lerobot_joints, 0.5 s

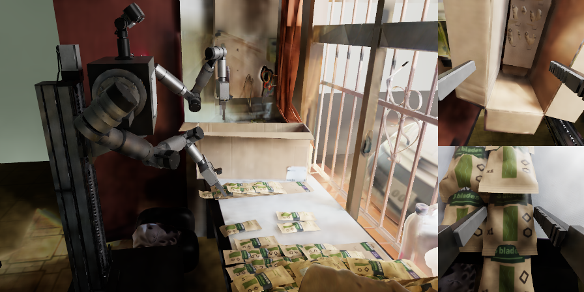R joints 130 -133 -132 -31 -26 69 60, 360 125 30, 55 3 -84, 6 -100 0, 58. L joints -138 -71 112 -114 -55 142 -50, 397 405 312, 1 -1 -100, -1 -100 1, 92. Camera 167 -1147 717, 13 93 -34, 99 -14 0
{"right_j1.pos": 130.2, "right_j2.pos": -133.0, "right_j3.pos": -132.4, "right_j4.pos": -31.1, "right_j5.pos": -25.5, "right_j6.pos": 68.9, "right_j7.pos": 60.1, "right_grip.pos": 63, "left_j1.pos": -137.7, "left_j2.pos": -71.0, "left_j3.pos": 112.5, "left_j4.pos": -113.5, "left_j5.pos": -54.7, "left_j6.pos": 142.3, "left_j7.pos": -50.4, "left_grip.pos": 100}

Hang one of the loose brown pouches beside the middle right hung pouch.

{"right_j1.pos": 129.5, "right_j2.pos": -132.7, "right_j3.pos": -131.6, "right_j4.pos": -39.0, "right_j5.pos": -25.5, "right_j6.pos": 75.0, "right_j7.pos": 56.2, "right_grip.pos": 59, "left_j1.pos": -137.7, "left_j2.pos": -71.0, "left_j3.pos": 112.5, "left_j4.pos": -113.5, "left_j5.pos": -54.7, "left_j6.pos": 142.3, "left_j7.pos": -50.4, "left_grip.pos": 100}
